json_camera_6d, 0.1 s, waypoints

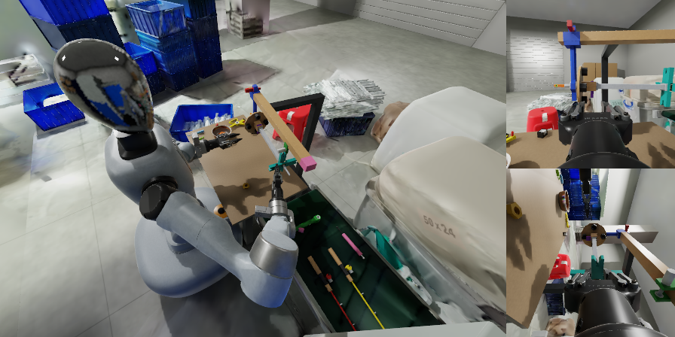R 108 -3 920, 5 -78 62, 1 -62 -78, 28. L -77 -174 1096, 93 -29 22, 37 71 -60, 40. Camera 1304, 0 -65 -76
{"right": {"position": [0.108, -0.003, 0.920], "rotation": [-0.999, -0.045, 0.024, 0.009, -0.624, -0.782], "gripper": 0.028}, "left": {"position": [-0.077, -0.174, 1.096], "rotation": [-0.021, -0.637, -0.770, 0.366, 0.712, -0.599], "gripper": 0.040}}

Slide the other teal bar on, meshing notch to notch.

{"right": {"position": [0.107, -0.004, 0.920], "rotation": [-0.999, -0.037, 0.026, 0.003, -0.624, -0.782], "gripper": 0.000}, "left": {"position": [-0.077, -0.173, 1.097], "rotation": [-0.019, -0.637, -0.771, 0.372, 0.711, -0.597], "gripper": 0.040}}
